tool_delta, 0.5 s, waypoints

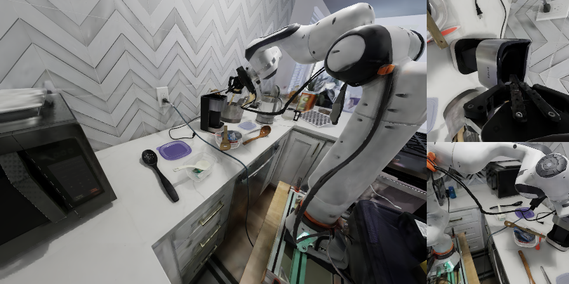R 102 187 928, -66 67 33, -61 -74 28, 0. Camera 480, 3 53 85, 100 -6 0

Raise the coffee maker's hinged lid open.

R498624498500502500500
